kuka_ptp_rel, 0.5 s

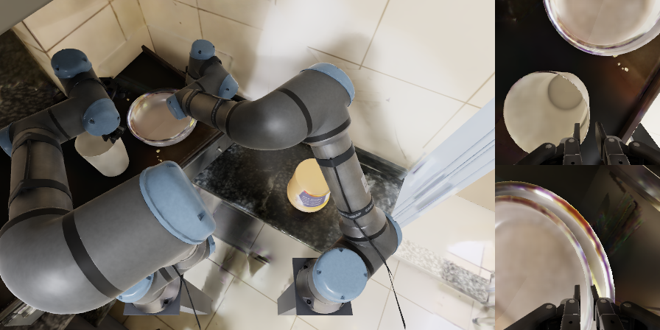R joints -49 -133 -78 -48 103 42, 636 199 242, -1 30 -95, 0 -95 -30, 14. L joints -55 -79 -121 -63 96 50, 405 401 397, 4 15 -99, -26 -95 -16, 22. Camera -109 -37 1134, 49 1 -87, 0 -100 -1

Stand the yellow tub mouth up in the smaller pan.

R: PTP_REL {A1 -0.48, A2 2.08, A3 0.47, A4 -2.66, A5 0.10, A6 -0.48}
R: GRIP(14.6)
